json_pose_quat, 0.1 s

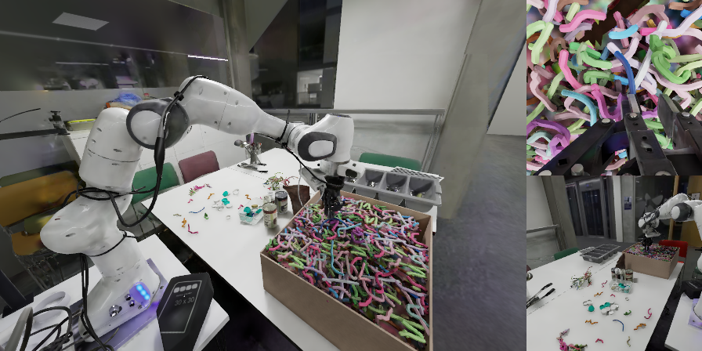R 559 -436 223, -1 0 -100, 61 79 0, 22. Camera 6 -647 641, 66 63 -41, 66 -74 -7
{"arm": {"position": [0.559, -0.436, 0.223], "rotation": [0.004, -0.324, -0.946, 0.000], "gripper": 0.022}}

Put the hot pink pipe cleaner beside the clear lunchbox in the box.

{"arm": {"position": [0.560, -0.432, 0.228], "rotation": [0.004, -0.325, -0.946, 0.000]}}
